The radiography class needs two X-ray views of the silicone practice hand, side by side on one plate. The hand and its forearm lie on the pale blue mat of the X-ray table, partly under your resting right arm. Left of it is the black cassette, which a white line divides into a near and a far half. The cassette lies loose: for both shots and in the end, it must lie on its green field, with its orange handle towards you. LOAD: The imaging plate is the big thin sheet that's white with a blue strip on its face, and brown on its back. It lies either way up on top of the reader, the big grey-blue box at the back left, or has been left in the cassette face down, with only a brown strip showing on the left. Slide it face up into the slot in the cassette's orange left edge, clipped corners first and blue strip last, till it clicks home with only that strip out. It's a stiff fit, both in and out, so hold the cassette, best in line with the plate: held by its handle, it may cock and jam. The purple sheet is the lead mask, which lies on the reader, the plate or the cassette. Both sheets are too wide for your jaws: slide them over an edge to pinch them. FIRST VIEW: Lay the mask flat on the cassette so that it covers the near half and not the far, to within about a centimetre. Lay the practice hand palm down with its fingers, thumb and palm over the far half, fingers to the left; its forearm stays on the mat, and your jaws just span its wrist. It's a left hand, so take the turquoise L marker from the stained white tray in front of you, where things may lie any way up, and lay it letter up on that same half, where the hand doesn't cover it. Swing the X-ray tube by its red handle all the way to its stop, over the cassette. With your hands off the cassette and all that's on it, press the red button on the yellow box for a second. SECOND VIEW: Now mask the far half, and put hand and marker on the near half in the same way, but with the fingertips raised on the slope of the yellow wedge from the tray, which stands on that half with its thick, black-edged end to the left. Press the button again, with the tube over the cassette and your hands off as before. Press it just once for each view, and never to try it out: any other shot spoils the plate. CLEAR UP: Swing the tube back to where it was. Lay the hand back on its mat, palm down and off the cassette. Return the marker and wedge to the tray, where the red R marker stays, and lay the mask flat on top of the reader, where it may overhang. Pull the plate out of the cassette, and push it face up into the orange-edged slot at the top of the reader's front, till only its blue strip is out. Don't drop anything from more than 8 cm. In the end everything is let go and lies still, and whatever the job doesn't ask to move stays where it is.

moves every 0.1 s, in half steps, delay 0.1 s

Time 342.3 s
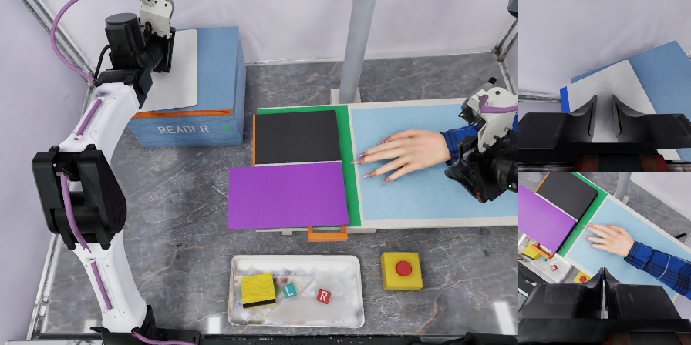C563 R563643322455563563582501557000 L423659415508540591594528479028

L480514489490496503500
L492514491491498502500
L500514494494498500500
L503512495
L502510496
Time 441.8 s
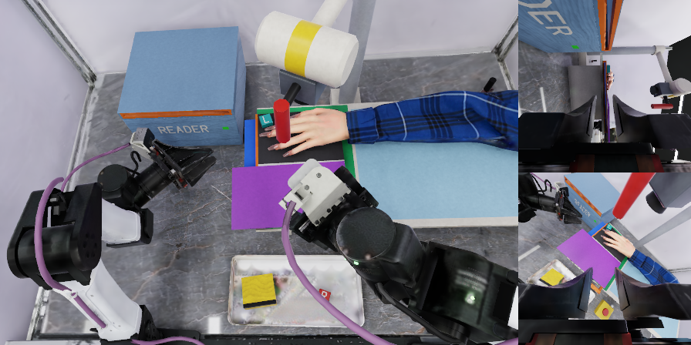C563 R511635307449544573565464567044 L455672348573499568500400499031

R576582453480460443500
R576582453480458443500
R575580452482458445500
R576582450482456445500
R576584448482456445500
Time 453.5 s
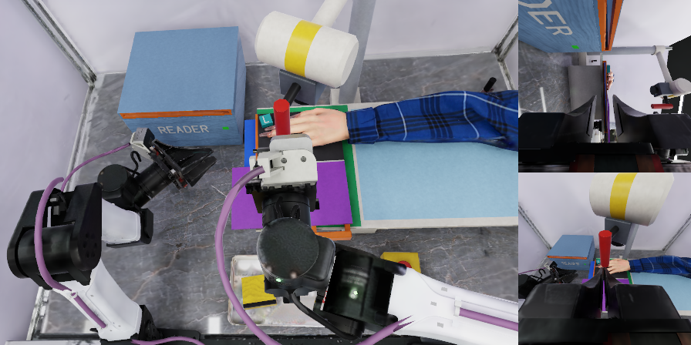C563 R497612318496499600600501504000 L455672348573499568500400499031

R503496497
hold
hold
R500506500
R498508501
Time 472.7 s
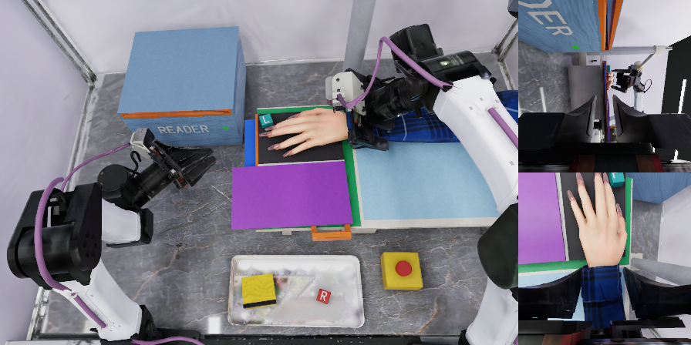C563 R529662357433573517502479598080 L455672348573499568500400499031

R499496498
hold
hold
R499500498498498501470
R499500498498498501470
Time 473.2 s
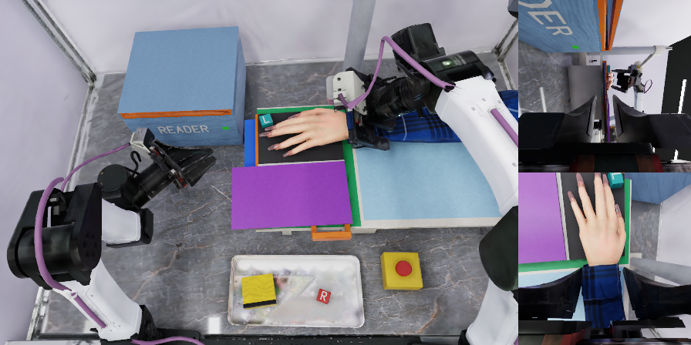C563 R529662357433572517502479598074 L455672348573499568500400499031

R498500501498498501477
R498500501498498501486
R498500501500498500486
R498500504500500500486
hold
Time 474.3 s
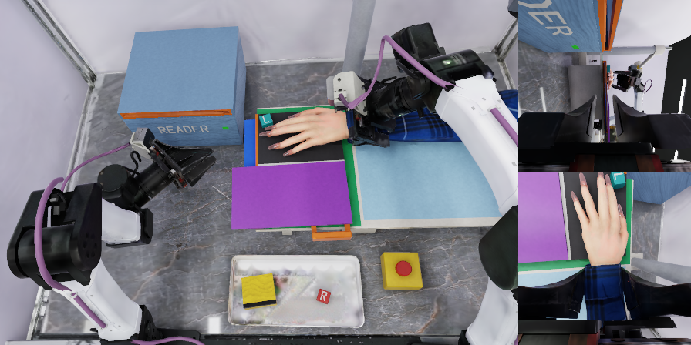C563 R529662356433573516501480598065 L455672348573499568500400499031

R498500504
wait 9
R500482497497500500490
R502466490494500500490
R502446490497498500490
R504434486
R533452471500498500490
R561476461
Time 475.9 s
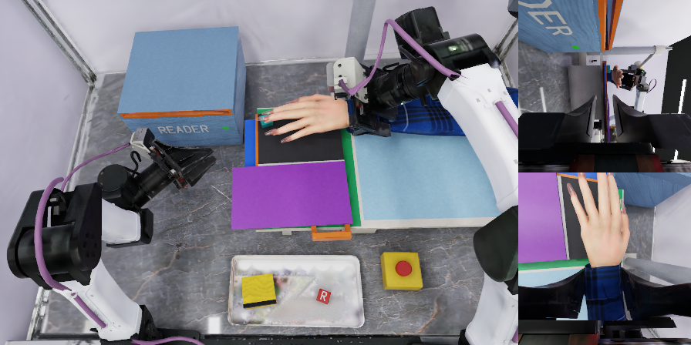C563 R529652359432571518502477597065 L455672348573499568500400499031

R588502446
R607506437496502495490
R595500439498504494490
R587498433498502494490
R579498429496500495490
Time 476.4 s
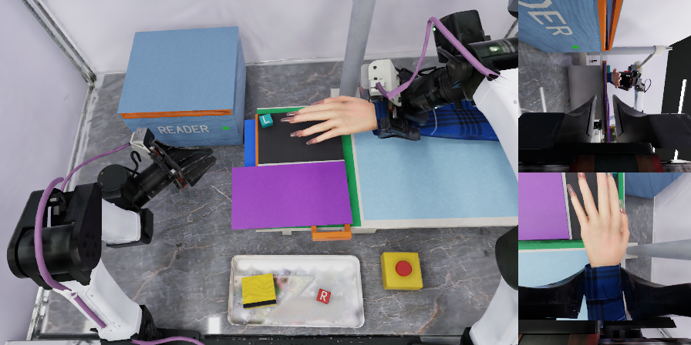C563 R543654355432571520504477597065 L455672348573499568500400499031

R569502433495498497490
R579508429492500497490
R582510427492502497490
R569510427490500495490
R574508423489502496490
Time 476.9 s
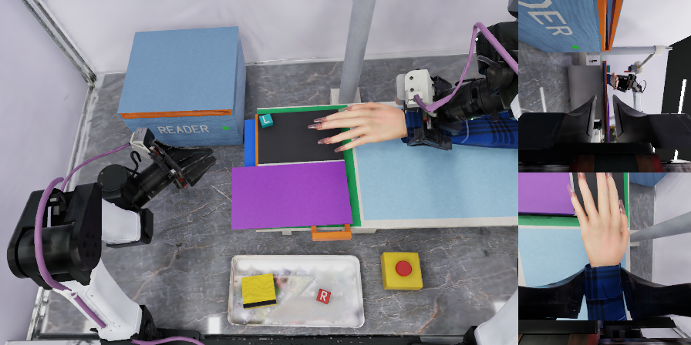C563 R557656350433571522506475597065 L455672348573499568500400499031

R574508421489502496490
R562510425490500498490
R562510425489502499490
R554508430489500499490
R545508432489500499490
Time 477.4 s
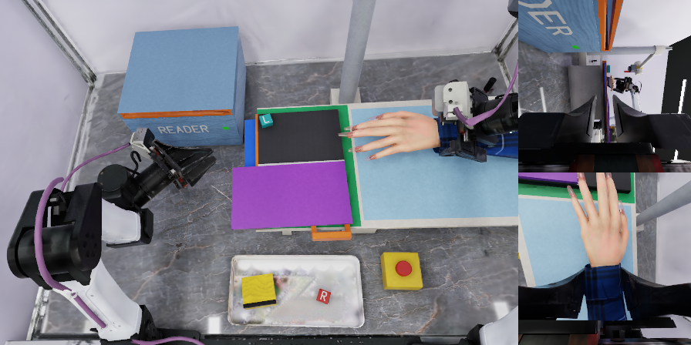C563 R571657345434571525509474596065 L455672348573499568500400499031

R532514439490500501490
R517522446490500501490
R505518451489500502490
R501520455489502502490
R500522457487502503490
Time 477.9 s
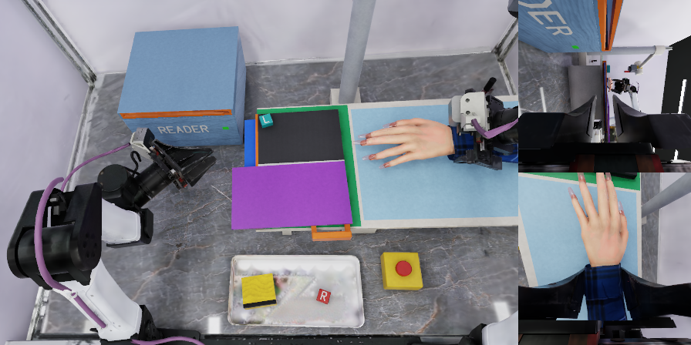C563 R575659343435571525508473596065 L455672348573499568500400499031

R500524457486504502490
R502524456486504502490
R501526455484504503490
R501526452483504502490
R502520453483504502490
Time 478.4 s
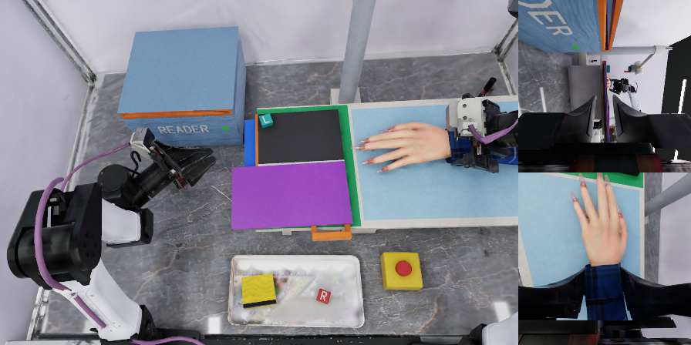C563 R575663343435571526507472596065 L455672348573499568500400499031

R502516453483504502490
R502512453483506502490
R502512453483506502490
R501512452483506502490
R501510452483506502490
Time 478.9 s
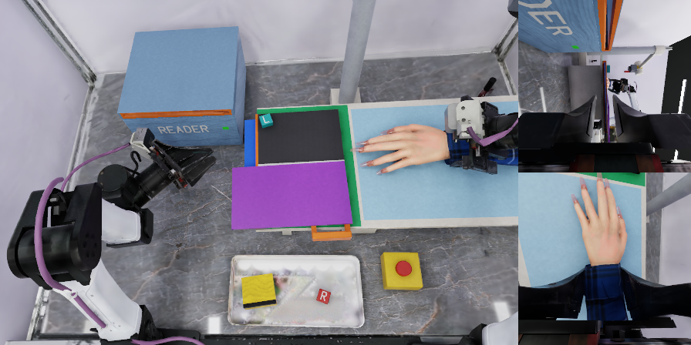C563 R575664343435571526507472596065 L455672348573499568500400499031

R502508456483504502490
R500508460481504503490
R498508470483504502490
R496508474486502502490
R496508477486502502490
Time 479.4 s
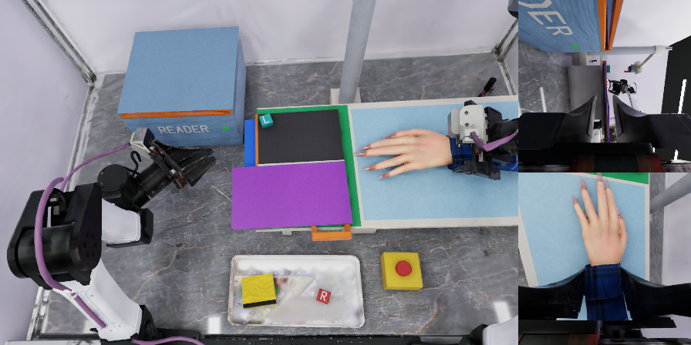C563 R576664340435571525509474596065 L455672348573499568500400499031

R494506481489502502490
R495506485491502502490
R495506488491500502490
R497506490494500502490
R496506493
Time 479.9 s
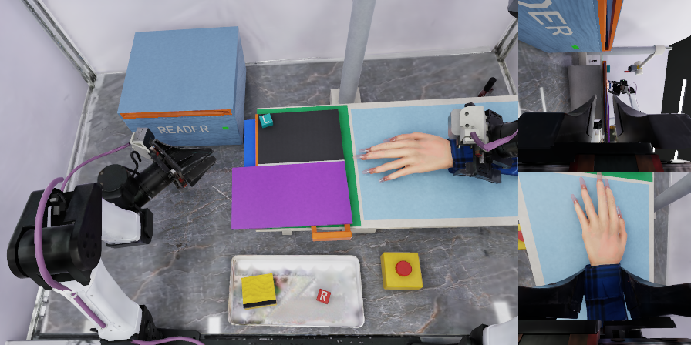C563 R576664339435572524509476597065 L455672348573499568500400499031

R496506493
R500506506494500502517 L501498489527504522500
R502506517494500502517 L500498479554508541500
R501504520496500501515 L499496472574512555500
R505504533 L498490464585514562500
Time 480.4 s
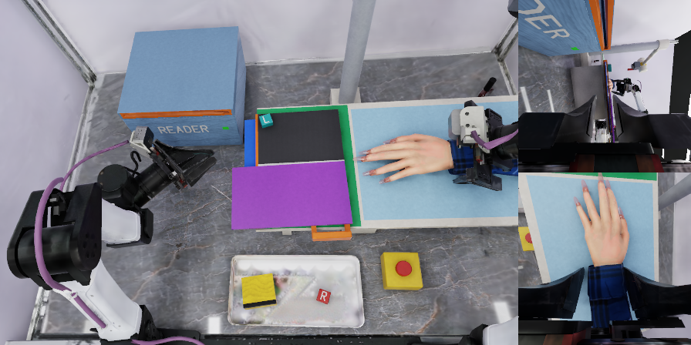C563 R575664337434572521511482598080 L455673347575499566511402485031

R505504533509496498500 L496488461589514563500
R503506531509496498500 L496492459589516563500
R502492524506496498500 L495498460587516562500
R501478520506496498500 L496502461585516562500
R500456516506496498500 L497500463583514560500
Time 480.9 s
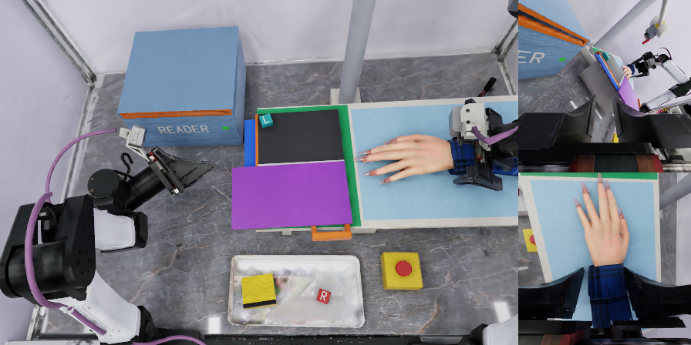C563 R575662335433572518513487598080 L454671342582495557540433437031

R500436516509494498500 L499496462583514560500
R504426523515494495500 L500494463582514559500
R505424530520492496500 L500496463582512559500
R510450542519496494500 L504500465581512557500
R515470551519500494500 L506502464581512554500
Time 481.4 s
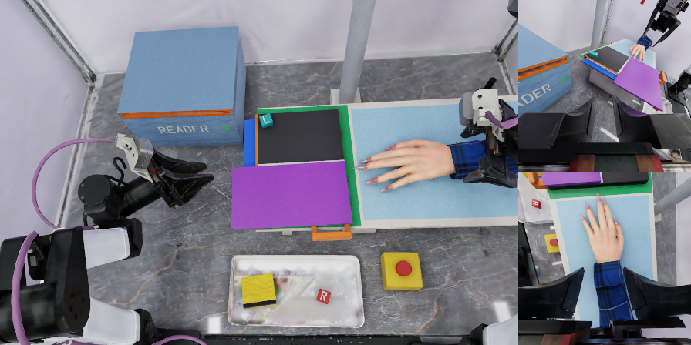C563 R574650333434573518513488598080 L454666337587496550549484414031

R480470559515512487500 L511504467584512555500
R447456567514522483500 L515506469585512553500
R409440584517534480500 L519508473588514551500
R384420602527542479500 L520508477591514548500
R380420619534554487500 L521514482593514547500
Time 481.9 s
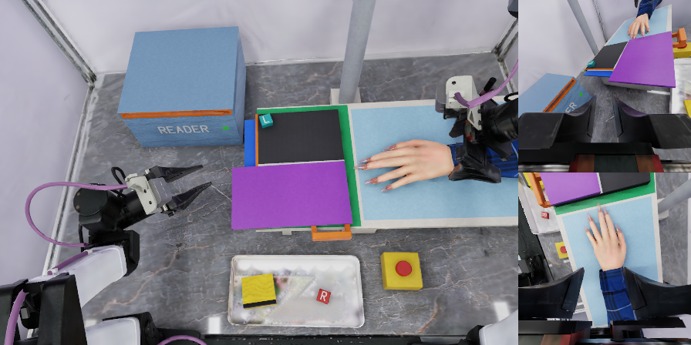C563 R562647333442580515524499597080 L455662333590498544540546421031

R379428633536562493500 L523514483596514544500
R376446644537566500500 L524514485599514542500
R369452652538566507500 L525516486599516539500
R360464657540566513500 L527518482597514536500
R355472656541566517500 L530512480597514536500
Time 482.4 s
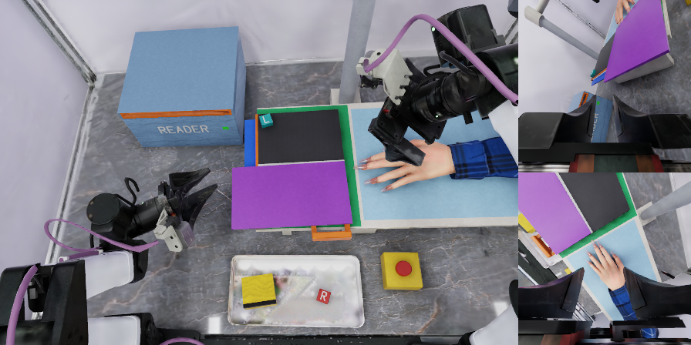C563 R540643341456584531554497584080 L458665331593499537519587455031

R348470652546566523500 L532508473591514532500
R341462647552566529500 L533506471585514532500
R337460642556566534500 L523506478559512523500
R334460638557566538500 L517506483536508514500
R334472632559566541500 L508508488516506507500
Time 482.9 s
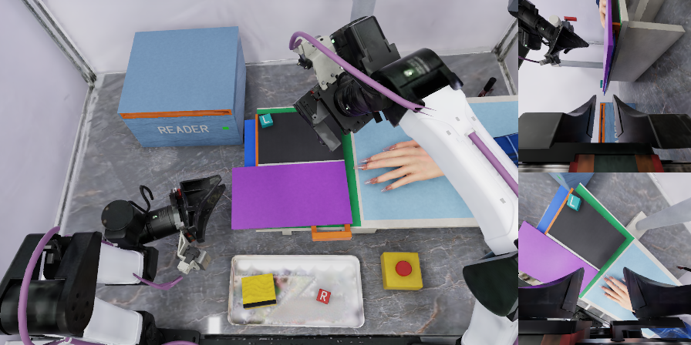C563 R515650352469582549581495559080 L463665328595499531501600498031

R334482626558568543500 L508512488504504505500
R345496612554556538500 L505514490
R355504601548546535500 L506514489496504501500
R393482587546530529500 L505512490494504500500
R425456578545518528500 L505510493494504500500
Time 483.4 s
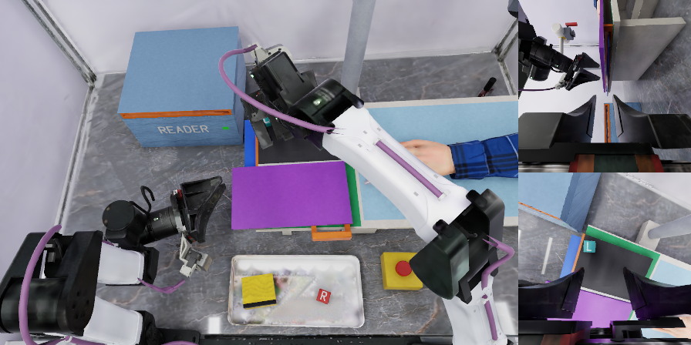C563 R494663359482575563595496532080 L463666327595500530500600502031

R446432572543510526500 L505506496
R451422569542504524500
R454428563539502521500
R454428560538500520500
R454432558535498520500
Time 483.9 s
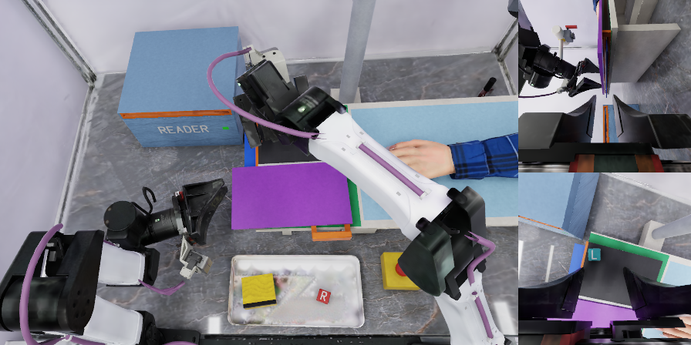C563 R493661361484571568596497526080 L464666327596500529500600501031

R456444551531498518500
R463462543526496515500
R469480532519496513500
R474488525513496510500
R479492518509498508500
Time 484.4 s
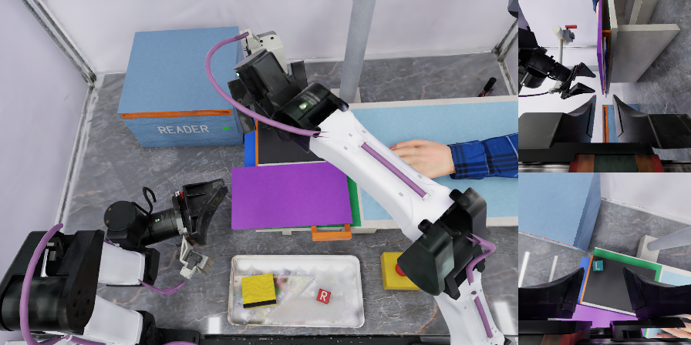C563 R489655367480562576597499526080 L464666327596500529500600501031

R485498510505498506500
R488500505
R493496501
R496496498
R499500496
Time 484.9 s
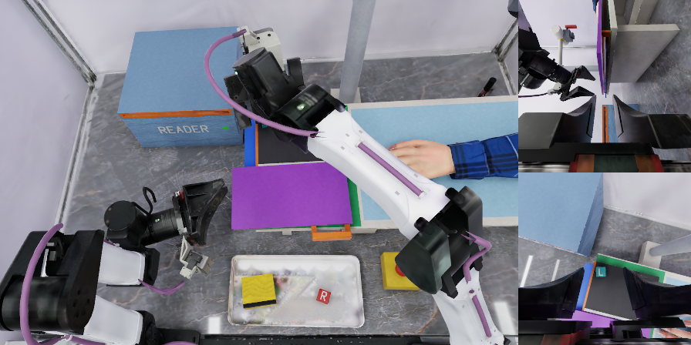C563 R488654369478559578596501527080 L464667327596500529500600501031

R500502494
R500502494
R500500494
R499496496
R499496496
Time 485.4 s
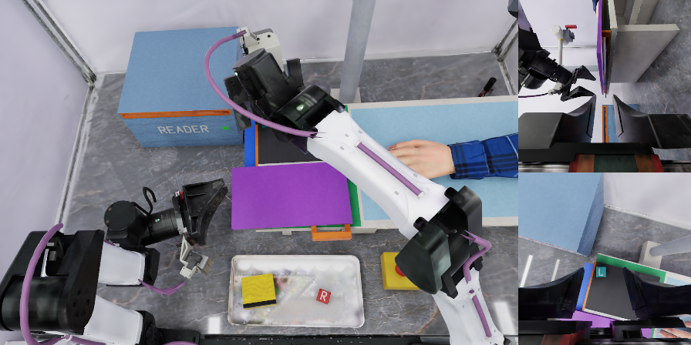C563 R487655368478560577596500527080 L464667327596500529500600501031

R500494497
R500494497
R503494497
R503494497
R503494497500500500462
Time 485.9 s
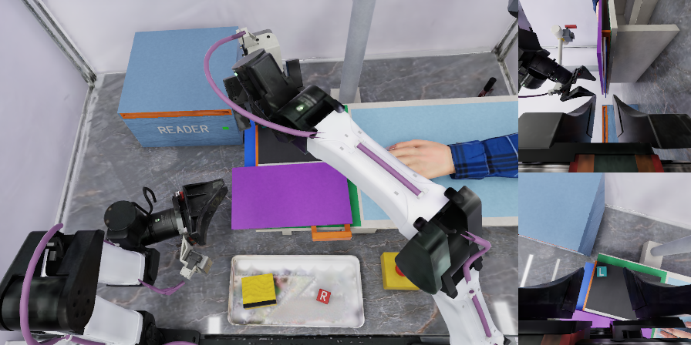C563 R487655368478560577596501527080 L464667327596500529500600500031

R503494497500500500462
R503494497500500500471
R503494497
R503496497
R502494499
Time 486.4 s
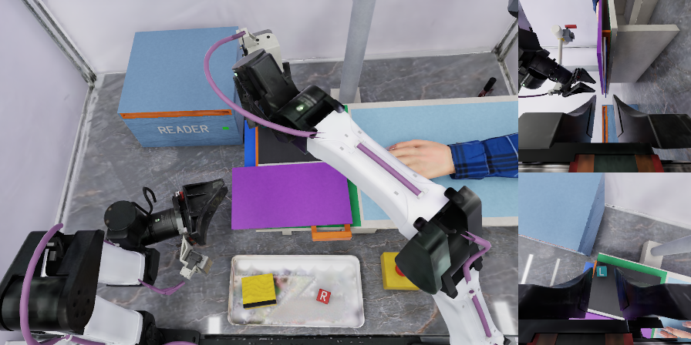C563 R487656368478561576596501527043 L464667327596500529500600500031

R502494499
R502494499
R500494500
R493504501504500502500
R487514500505498503500
R486514502
R484512506507498505500
R485504510508500506500
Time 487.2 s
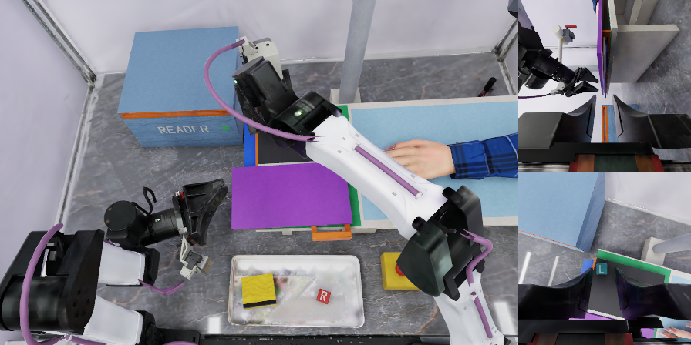C563 R487659366478562575596500528043 L464667327596500529500600500031

R489506512508500506500
R492508509507500505500
R494504508507500505500
R494500508507500505500
R494498508507500505500
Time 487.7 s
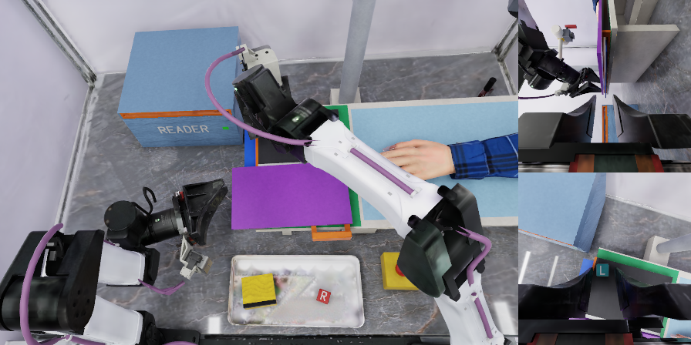C563 R487664366478562575596499528043 L464667327596500529500600500031

R494496508507500505500
R494494508507500505500
R494490508507500505500
R494486508507500505500
R494486508507500505500
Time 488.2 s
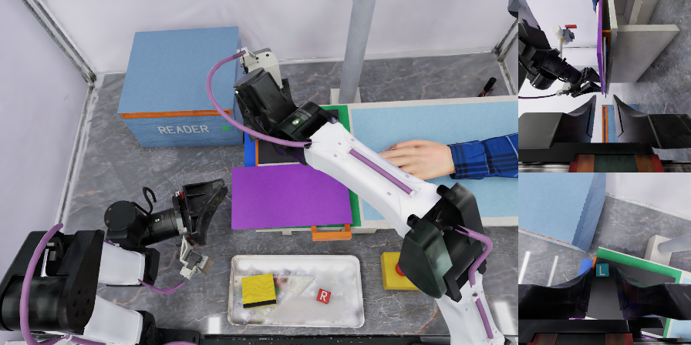C563 R487665366478562575596500528043 L464667327596500529500600500031

R494488508505500503500
R495488507505500503500
R495492504
R497494503
hold
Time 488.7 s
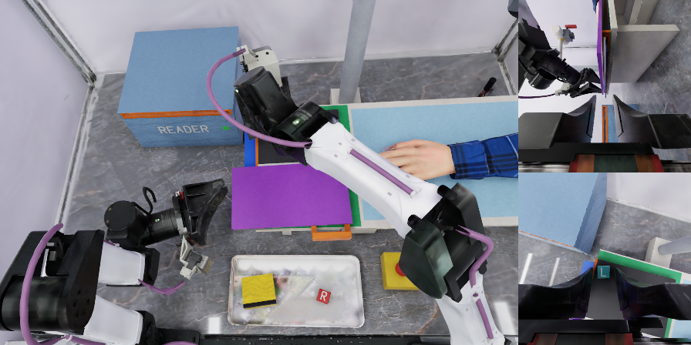C563 R486663367477560577596501528043 L464667327596500529500600500031

hold
hold
R503504500
R503504500
R503504500
R503504500
R503504500
R503504500
R503504500
R503504500
R503504500
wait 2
R500502500499500498470
R500502500499500498470
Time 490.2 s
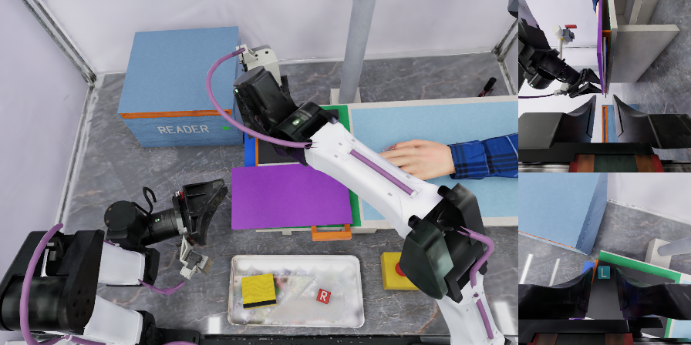C563 R486663367477559577596501528029 L464667327596500529500600500031

R500502500499500498478
R500502500498500501491
R500502500498500501491
R500502500498500501491
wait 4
R501474489497502500490 L510500502
R505446478 L521500503499498498500
R506430474 L527502503
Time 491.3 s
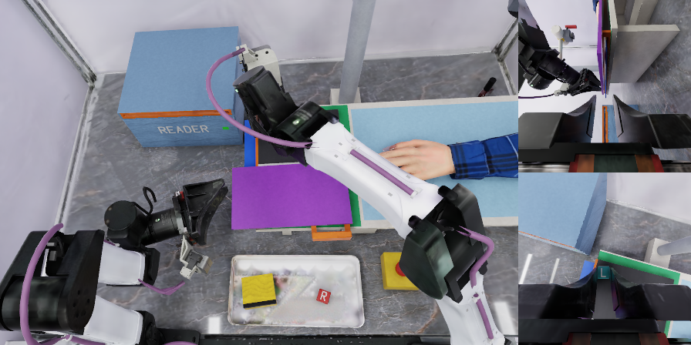C563 R487662366478561576596500528023 L465666326596500528500600501031

R504428452501504502490 L531500502499498498500
R505436429503508503490 L531496502502498499500
R508438417503510503490 L531492500503500500500
R513442410504510505490 L520492502
R515450419504512505490 L507494505
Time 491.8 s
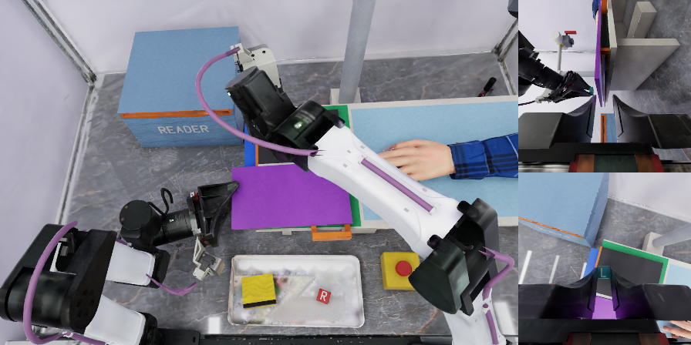C563 R486651355477561576596500529023 L472667325597500525500600499031

R521468429501514502490 L500494506
R517478446501512502490 L498492504
R515486456500512500490 L498492501
R516490463500510500490 L497492503
R514488467500510500490 L498490501
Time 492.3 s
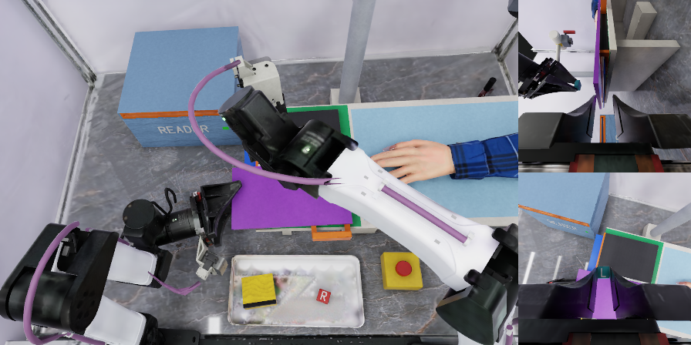C563 R487646344479561576597500526023 L472668326597501526500600498031

R512488471501508502490 L500492500
R510486475503508500490 L500494500
R510488478503506500490
R511488480503506500490
R511490480503506500490
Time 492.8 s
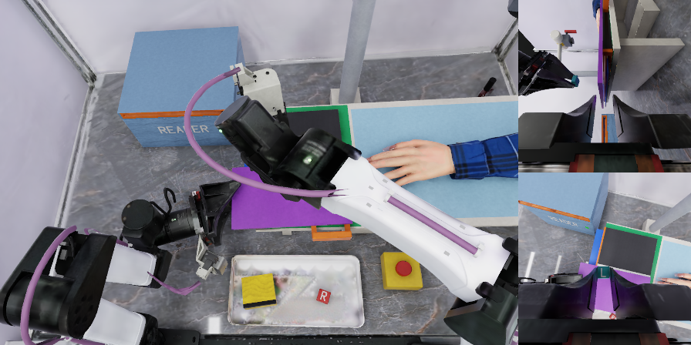C563 R488645339480561576597500525023 L472666326596500526500600499031

R510490481503506500490
R510490487504506502490
R509494492504506502490
R510496497503506500490
R507494499504506502490
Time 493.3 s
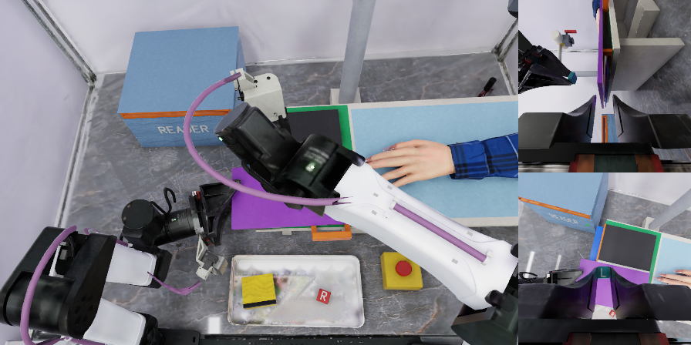C563 R488644336481562576597500525023 L472666326596500526500600500031

R506494500503506503490
R504494499503506503490
R503494500503506503490
R503494500
hold
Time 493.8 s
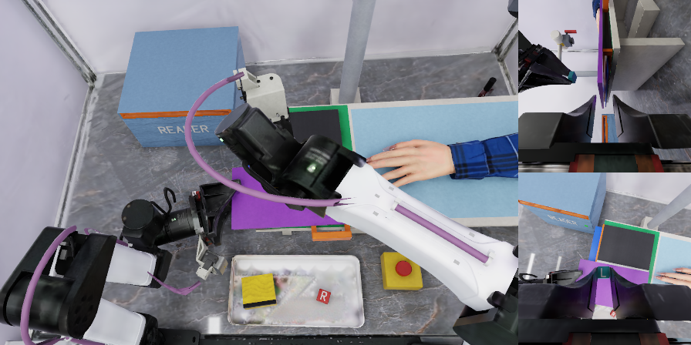C563 R489643336482560578598501522023 L472666326596500526500600500031

hold
hold
hold
hold
L500502500500500500468
L500500500500500500468
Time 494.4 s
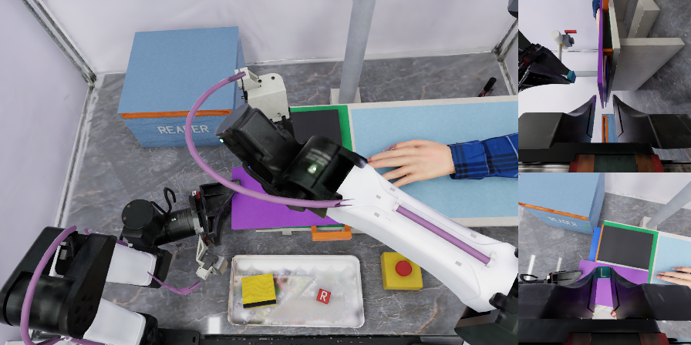C563 R489643336482560578598501521023 L472666326596500526500600500021

L500502500500500500479
L500508497
L500508497
L500508497
L499508498
L499508498
L499508498
L500508497
L499508498
L499506498
L499506498
L500506497
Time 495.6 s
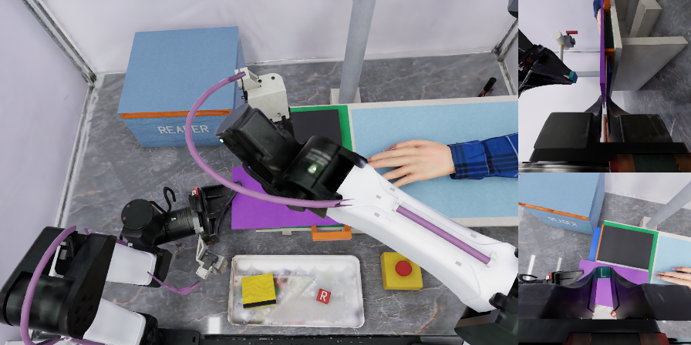C563 R489643336482560578598501521023 L472666326597500526500600501004

L500506497
L499506498
L499506498
L500506497
L502488496493500501496
L502472496489500502496
L498446520493500501496
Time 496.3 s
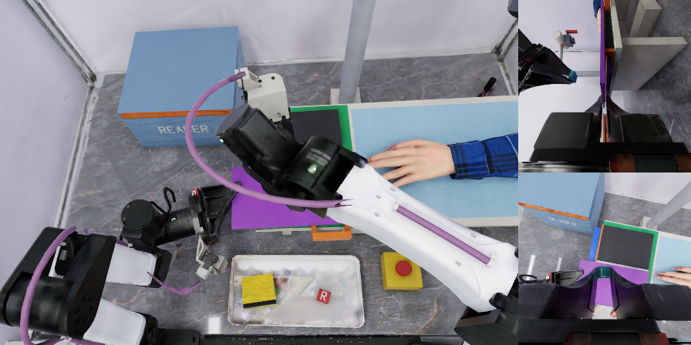C563 R489643336482560578598501521023 L472665326596501527500600499004

L498424544503500500496
L500432579509500498496
L498446596511500498496
L494464603511500498496
L491470576511502498496
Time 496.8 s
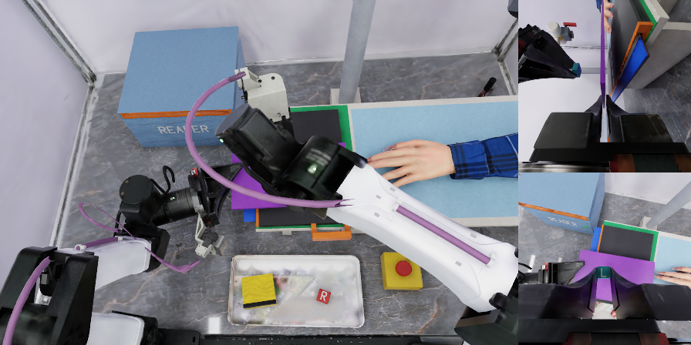C563 R489643336482560578598501521023 L473661337596503528499600492004

L494458573519502497496
L496450575521504497496
L495448583521504497496
L492454586523504496496
L492458573523504496496
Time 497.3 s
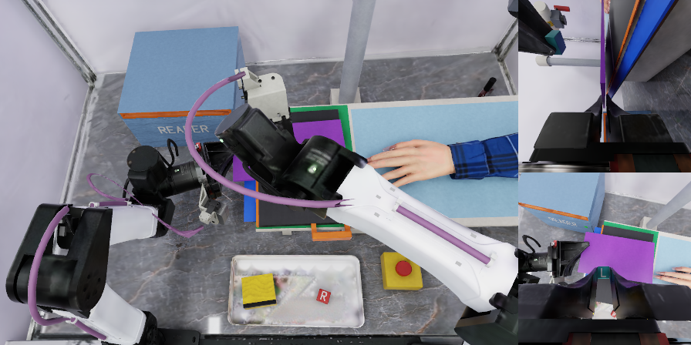C563 R489643337482560578598501521023 L472663352596503529499600492004

L494460555521504497496
L496464535524504498496
L493472522521502497496
L493480516521502497496
L492480515517502498496
